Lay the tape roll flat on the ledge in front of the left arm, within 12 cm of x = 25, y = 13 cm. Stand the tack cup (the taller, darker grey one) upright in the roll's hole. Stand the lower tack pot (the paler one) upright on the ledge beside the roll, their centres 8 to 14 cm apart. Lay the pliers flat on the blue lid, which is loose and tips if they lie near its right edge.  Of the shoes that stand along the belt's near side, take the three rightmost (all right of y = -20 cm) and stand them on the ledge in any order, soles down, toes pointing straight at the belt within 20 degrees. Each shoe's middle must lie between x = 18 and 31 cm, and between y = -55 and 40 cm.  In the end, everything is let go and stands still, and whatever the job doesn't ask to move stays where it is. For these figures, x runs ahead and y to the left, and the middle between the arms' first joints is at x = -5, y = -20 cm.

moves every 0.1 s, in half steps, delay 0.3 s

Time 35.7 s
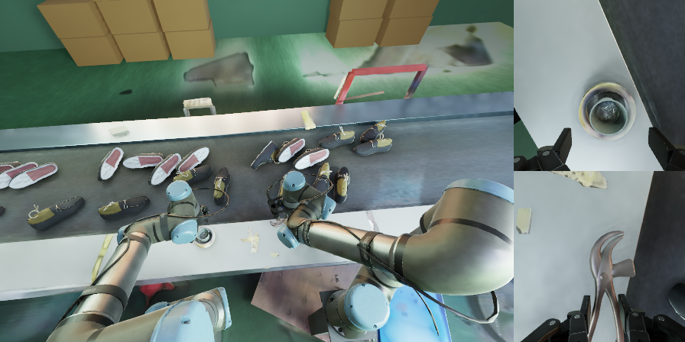C551 R533733364500600500475500597035 L432725350500600500534500594088

R709502464500550500490
R707504442500552500490
R696506421500552500490
R684508403500552500490
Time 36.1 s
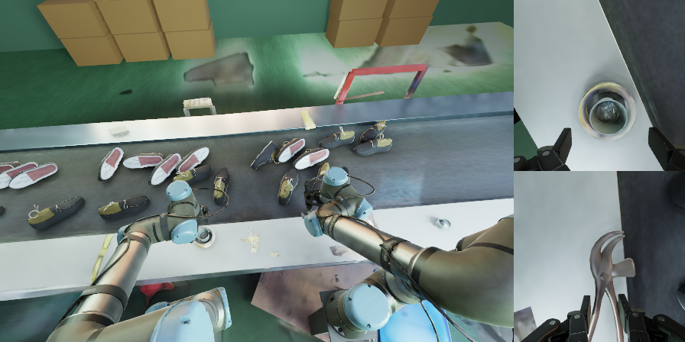C551 R570733365500600500505500600035 L432725350500600500534500594088

R668508386498552500490
R651508372498550500490
R629510363500550500490
R609512357500548500490
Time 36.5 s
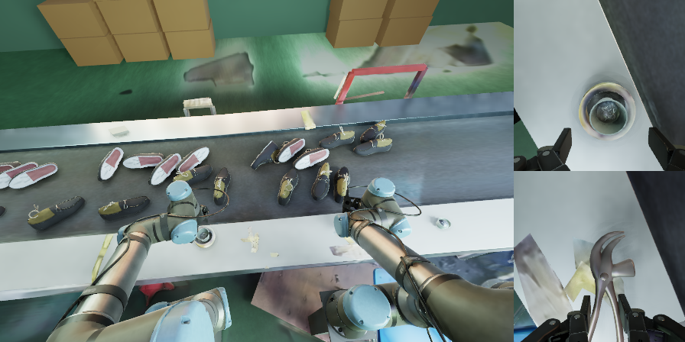C551 R605734351500600500537500593035 L432725350500600500534500594088

R588512357500546500490
R569512359500544500490
R551512363500540500490
R536512373500538500490
